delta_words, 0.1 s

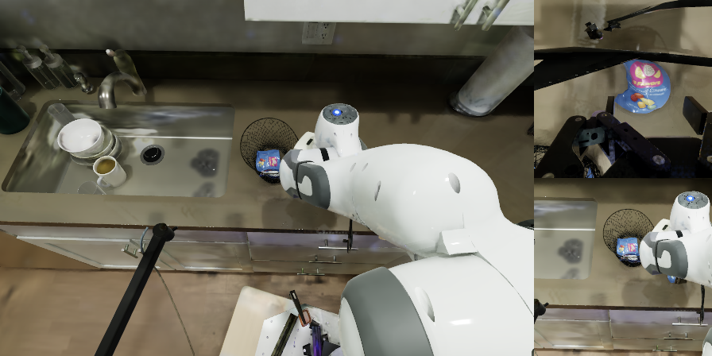R 165 781 376, 7 100 -1, 16 -2 -99, 76. Camera 813, 0 88 47, 100 0 0

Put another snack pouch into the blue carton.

R right 4 down 16 away 3 tipaway 1 ccw 1 open 1
